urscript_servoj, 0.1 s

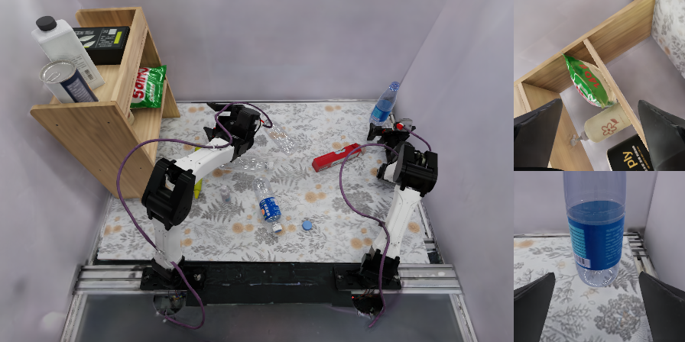R joints -22 144 71 83 -21 4, 577 -469 66, 99 -1 15, -1 -100 0, 89. L joints -32 112 84 -11 -57 83, 485 196 221, 80 49 -33, -49 23 -84, 84. Camera -167 29 961, 51 1 -86, 0 -100 -1
servoj([-0.3864, 2.5212, 1.2355, 1.4487, -0.3644, 0.0646]) # right
rq_move(6) # right
servoj([-0.5623, 1.9496, 1.4680, -0.1844, -0.9955, 1.4558]) # left
rq_move(19) # left

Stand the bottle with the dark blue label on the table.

rq_move(4) # right
servoj([-0.7215, 1.8207, 1.3584, -0.5307, -0.8692, 1.4260]) # left
